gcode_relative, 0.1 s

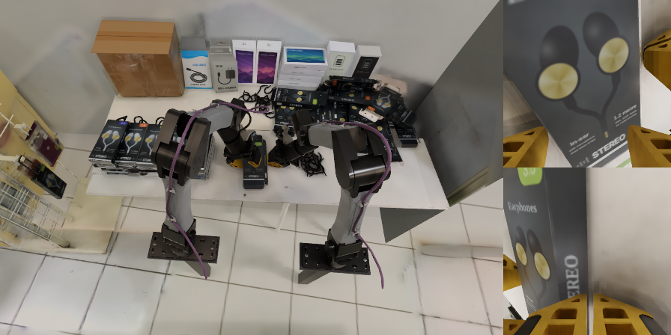R 312 -21 29, -5 66 -75, -2 -75 -66, 0. L 286 55 49, -22 -43 -88, -11 -88 46, 50. Camera -176 28 894, 47 2 -88, 7 -100 2

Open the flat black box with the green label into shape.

T1 G91 G1 X0.0 Y0.7 Z-0.1 A0.8 B0.1 C0.0 S0.0
T2 G91 G1 X-1.0 Y-1.2 Z-0.3 A0.4 B-0.5 C-4.0 S49.7
